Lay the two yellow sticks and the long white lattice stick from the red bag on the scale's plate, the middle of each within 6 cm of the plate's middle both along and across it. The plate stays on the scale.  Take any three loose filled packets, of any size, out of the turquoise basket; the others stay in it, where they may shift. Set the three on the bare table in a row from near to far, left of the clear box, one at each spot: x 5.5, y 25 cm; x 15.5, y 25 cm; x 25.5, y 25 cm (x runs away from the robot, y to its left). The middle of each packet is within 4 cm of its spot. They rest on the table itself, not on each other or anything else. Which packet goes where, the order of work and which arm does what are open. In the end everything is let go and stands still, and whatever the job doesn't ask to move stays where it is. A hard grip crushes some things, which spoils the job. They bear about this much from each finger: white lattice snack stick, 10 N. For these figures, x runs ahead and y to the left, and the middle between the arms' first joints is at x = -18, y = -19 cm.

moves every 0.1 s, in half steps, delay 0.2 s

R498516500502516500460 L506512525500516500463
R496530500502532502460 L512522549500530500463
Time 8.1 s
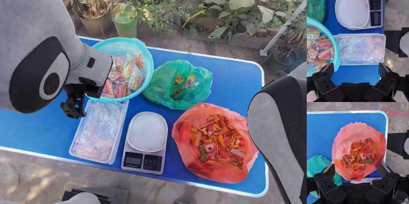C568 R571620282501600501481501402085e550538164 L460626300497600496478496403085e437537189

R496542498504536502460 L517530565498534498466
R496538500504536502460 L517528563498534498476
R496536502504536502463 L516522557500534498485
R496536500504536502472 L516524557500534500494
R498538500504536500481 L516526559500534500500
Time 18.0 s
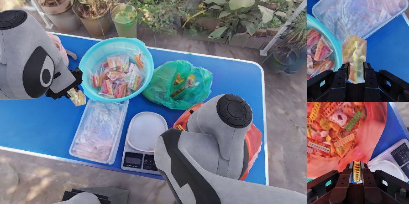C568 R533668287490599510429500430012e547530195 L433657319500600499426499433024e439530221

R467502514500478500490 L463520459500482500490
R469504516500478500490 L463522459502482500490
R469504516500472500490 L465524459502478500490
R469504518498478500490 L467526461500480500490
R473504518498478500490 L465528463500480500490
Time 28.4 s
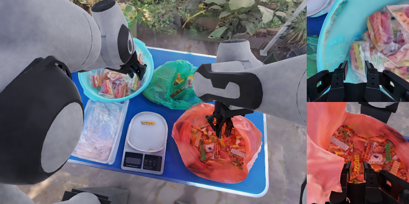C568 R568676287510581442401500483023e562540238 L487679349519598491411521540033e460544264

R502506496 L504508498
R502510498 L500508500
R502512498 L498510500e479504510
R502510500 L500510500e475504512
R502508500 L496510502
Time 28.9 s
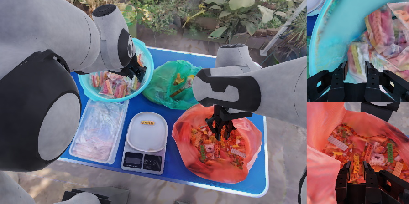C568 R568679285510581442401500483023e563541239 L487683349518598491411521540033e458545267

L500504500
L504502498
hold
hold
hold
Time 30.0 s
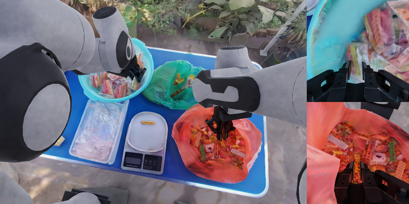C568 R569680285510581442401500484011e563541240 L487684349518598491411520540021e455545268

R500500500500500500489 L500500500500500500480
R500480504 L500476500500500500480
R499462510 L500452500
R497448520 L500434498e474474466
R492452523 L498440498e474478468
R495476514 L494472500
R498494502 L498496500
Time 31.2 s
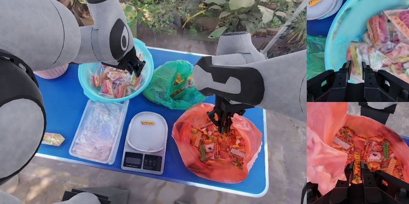C568 R568672290510581442401500483011e562539237 L487672349519598491411521540020e451540261

hold
R474494494502494502490 L488472495500486502490
R449490488502486504490 L479444490498474504490
R451490486502488502490 L479446488498480502490
R461492489504484502490 L473458484498480502490
R471496492506478504490 L463468481498472504490
R471496490504482502490 L467466481500480504490
R465494489504482500490 L460472477500480504490
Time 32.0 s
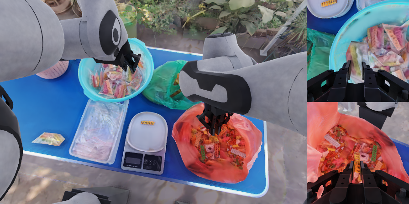C568 R558670288514582445404497471011e558537234 L482662347518598494404519521020e450536253

R466494493504478504490 L450488474498472504490
R470496494504480502490 L451494478500480504490
R467494491504482502490 L454492476500480504490
R466496495504478504490 L454498474498474504490
R470496496504482502490 L454502476498480502490
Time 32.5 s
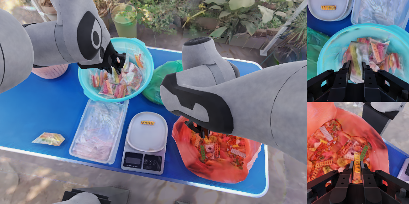C568 R549668286521585451412495454011e554535229 L470656341516599497401516500020e447532242

R466496493504480500490 L451500478500480502490
R466498497506476502490 L450500474500474504490
R468498498504482502490 L454500476500480504490
R468496496504482502490 L452498474500480504490
R466498501504478504490 L450500476498474504490
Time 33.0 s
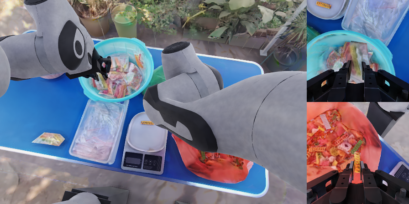C568 R540668285527587459423494437011e551534225 L457656335514599498403513477020e445531235

R466500499504482502490 L454502476498480504490
R466500499504482502490 L452498476500480502490
R467500506506476504490 L452498476500472504490
R470498504506480502490 L452500476500480504490
R466498499504482502490 L452504476498480504490
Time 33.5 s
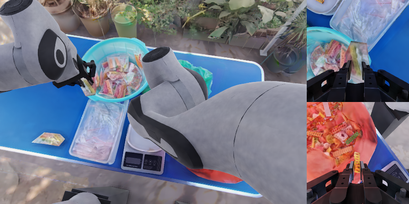C568 R531668286530589467436494424011e549534223 L445656328511599500411510456020e443530229

R465502507504478504490 L452508476498474504490
R469504508504482502490 L454508476498480504490
R467504506504482502490 L456512477500480502490
R463504513504476504490 L454518476500472504490
R467504510504482502490 L455520479500480504490
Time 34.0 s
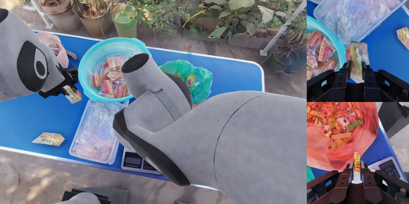C568 R521668287533592476451495413011e547533222 L431657322508600500421507438019e443530224

R467504508502482500490 L459526481500480504490
R465504513504476504490 L461534483498474504490
R467504512504482504490 L461534483498480504490
R469506508504482502490 L465538485500480504490
R465506513504476502490 L467542487500472504490
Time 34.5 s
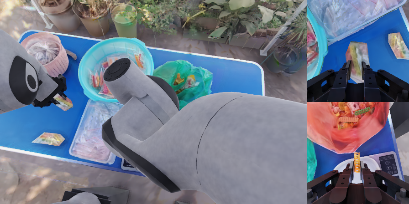C568 R512668290533593486470496405011e545534223 L420665316505600501437503422019e442530226

R465506509504482502490 L471542486498480504490
R469510508504482502490 L473548490498480502490
R469514514504478504490 L477546492500474504490
R467516510504482504490 L477546490500480504490
R478524504502492500490 L486542495500488502490
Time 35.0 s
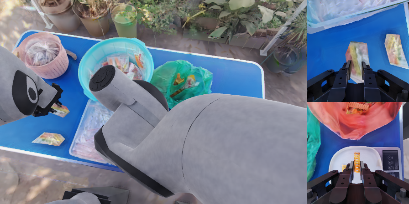C568 R504670293532595495488499401011e544535226 L413675312502600500456501410019e439531234

R486530505 L494532502500492500490
R484534505 L494534502500494500490
R487526507 L494530500
R492516505 L494522502500496502490
R492514501 L494516502
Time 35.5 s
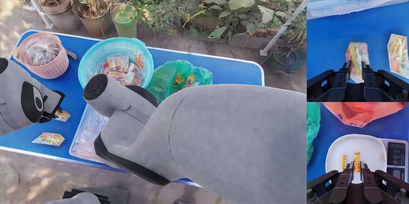C568 R498677294531595498494499400011e543538232 L410685311501600500465500406019e435533244

R492516501 L496514502500498500490
R494512504 L498512500
R498512504 L498512502
R500512502 L500514502
R500514502 L500514502
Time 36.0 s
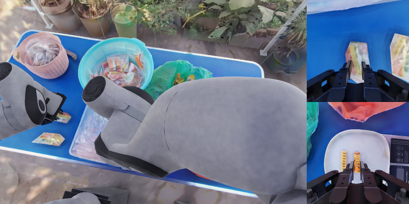C568 R497680294531595498494499400011e542540236 L409689310500600500467500406019e434535249

R498508500 L498508502
L498502504
hold
hold
hold
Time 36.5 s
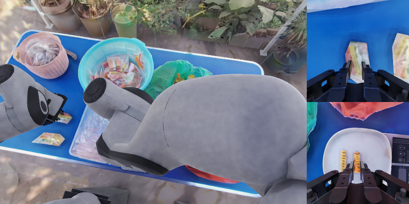C568 R497682294531595498494500400011e541541238 L409691311500600500467500406019e434536251

hold
R500500500500500500514 L500500500498498500540
R502500500500500500514 L500500500498498500540
R502500500500500500513 L500500500500500500540
R500500500500500500505 L500500500500500502536
R500480500 L500466498500500502527
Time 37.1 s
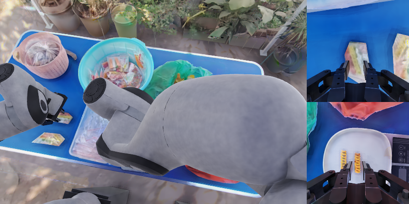C568 R497682294531595498494500400023e542541237 L409691311500600499468500405033e434535250

R500460500 L500430500500500500518
R517430493498502498500 L511398511500514498510
R533416486498506496500 L521398518498528500500
R554446482496508494500 L534428533498526500500
R560482480496508494500 L537450539498522500500
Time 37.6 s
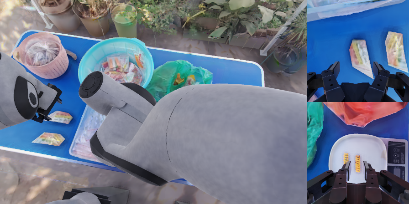C568 R499672294532595498493500400025e542537230 L410676313500600500460500408064e437531237

R562508479496510494500 L537462539500522500500
R539502491498506498500 L522474522500512500500
R537496491498506498500 L526476524500512500500
R547500484498508496500 L533478535500518500500
R570502481499510492500 L548470552498520500500
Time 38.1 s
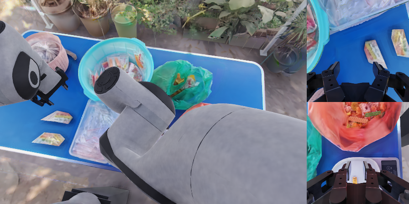C568 R512667290537593494486499401025e545533220 L418664321499600500444500417064e441530231

R541500489500504496500 L530480532498512498500
R535500491498504496500 L524490530498512498500
R549502488498508494500 L533496537500518500500
R570502481497510492500 L552492556500522500500
R541500489500506496500 L535494537498512500500
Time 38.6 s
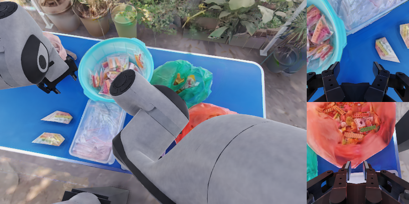C568 R525667286542590490479498402025e546532216 L427659331500600500431500427064e442531234

R537502491500504496500 L524498530498512500500
R549502490498506494500 L531500538500518500500
R571504483496510494500 L552502556500520500500
R543502493498506498500 L533502537500512500500
R537502493500504496500 L524506532500512500500
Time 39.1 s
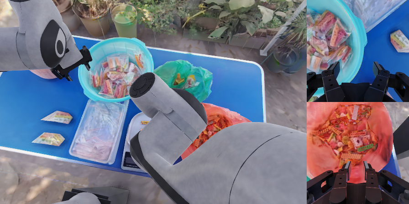C568 R539667283546587485472498404025e548531212 L438659343500600500420500440064e443532242

R547504488500508494500 L529510536500518500500
R569506483499510492500 L550518554500522500500
R545504493498506496500 L533514537498512500500
R536504495498504496500 L522514532500512500500
R547506489498506494500 L526520534500518500500
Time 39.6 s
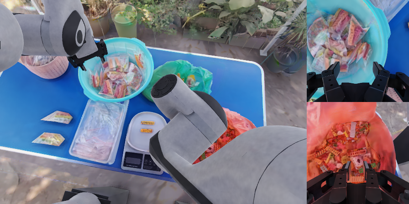C568 R553668280549585480465499406025e549531211 L449662353500600500412500453064e444536253

R569508485499510492500 L545532547500522500500
R545506493498506496500 L530524532498512500500
R530504496500502498500 L518516527500510500500
R531504494500502498500 L514512523500512502500
R541506491498504498500 L524522526500512500500
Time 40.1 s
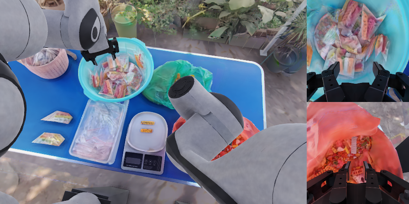C568 R564669277552582477459500409025e551531211 L456668362500600500406500466064e445541263

R532504496500504498500 L520520522500510500500
R516502499 L507508515
R512504499 L507504511
R514504497 L509506511
R516504497 L511508511
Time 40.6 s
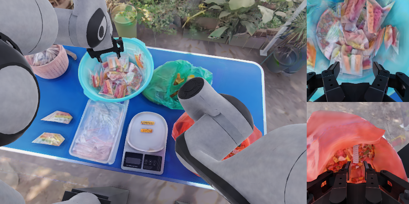C568 R571669276553581475457500410025e552531211 L460672367500600500404500474064e446545269

R514502497 L507506511
R514502497 L507506509
R514502497 L507506509
R512502499 L505504508
R506502500 L502502504
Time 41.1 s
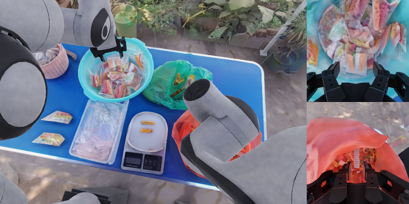C568 R575670275553581475457500410025e553531211 L462674369500600500404500474064e447547271

hold
hold
hold
R508518497 L500518500500502500490
R513530493 L500534500500502500490
R511530493 L500534500500502500493
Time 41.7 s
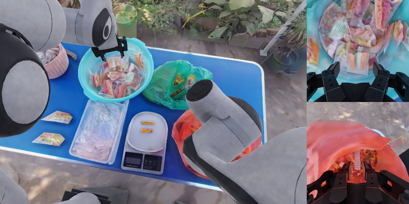C568 R576670275553581475457500410025e553531211 L463675370500600500403500474063e447548272

R508522499 L498526500
R508516501 L498516500
R508520499 L500520500
R506520496 L500520502
R504514498 L500514502
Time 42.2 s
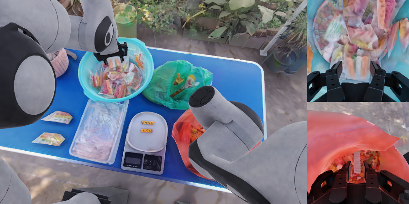C568 R579676274553581475457500410025e555531216 L463682370500600499403500475054e447550276

R502510498 L498506502
R502510500 L500508502
R500512502 L500510502
R500514502 L500512502
R500512502 L500508502
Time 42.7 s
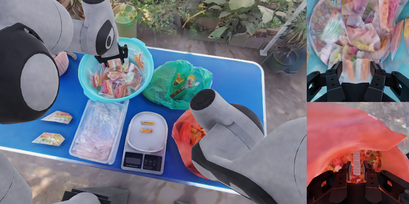C568 R580679273553581475457500410025e556532219 L463686369500600499403500475054e447552277

R502506502
hold
hold
hold
hold
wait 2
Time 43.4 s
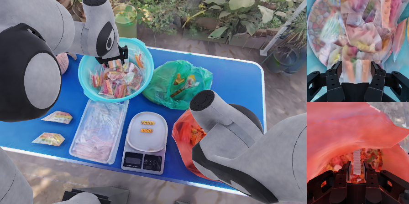C568 R580680273553581475457500410025e556533221 L463687370500600500403500475054e447553278

hold
hold
R500500500500500500491 L500500500500500500460
R498500500500500500491 L500500500500500500460
R500500500500500500494 L500500500500500500460
L500500500500500500460
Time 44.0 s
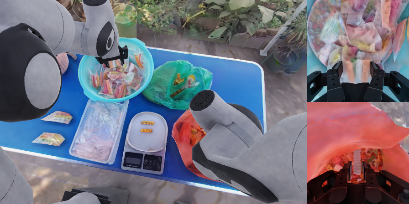C568 R580680273553581475457500410019e557533221 L463687370500600500403500475047e447553278

L500500500500500500461
L500500500500500500461
R494480502 L500476500500500500461
R490462503 L500452500
R479448506 L500436498
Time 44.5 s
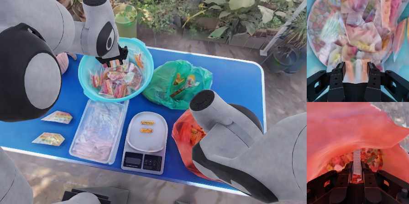C568 R580680273553581475457500410016e556532220 L463687370500600500403500475039e447552277

R473452508 L502438494
R482476503 L502472496
R494492500 L500494496
R500502496 L500506498
hold
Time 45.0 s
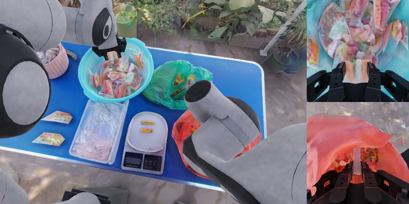C568 R576671275553581475457501410016e553531213 L463675370499600500403499475039e447547272

hold
hold
hold
hold
hold
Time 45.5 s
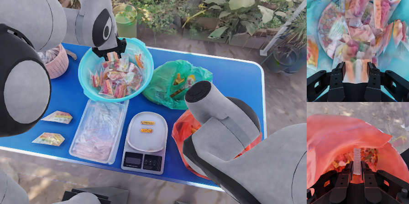C568 R576671275553581475457500410016e553531213 L463675370500600500403500475039e447547272

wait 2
R476496502500498502500 L492472493500490500490
R450492504500496504500 L483444489500480500490
R433488507500494504500 L477426484500476500490
R438486503502494504500 L468440477500476500490
R444490504502492506500 L462458471500476500490
R444490504502490506500 L456462471500478502490
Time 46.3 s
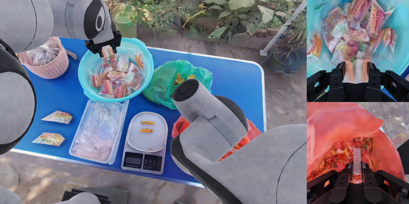C568 R565670277551583477460499408016e551531212 L459663367500600500408500461039e446542265

R442492504502492506500 L450472466500478502490
R441492506502492506500 L447486464500476500490
R441492506502492506500 L441500459500476500490
R439492505502492506500 L443498462502478500490
R441494506501490508500 L447498462502478500490
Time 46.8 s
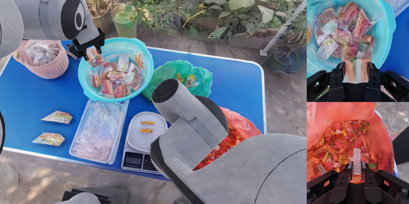C568 R550668278548586482468498405016e549531209 L446656359500600499419500442039e444537254

R443496506501490508500 L445500462500476500490
R441498506504492506500 L441502463500476500490
R439498507502492506500 L442502466500478500490
R439500507502492506500 L445502462502478500490
R441504510501492508500 L445512462502476502490
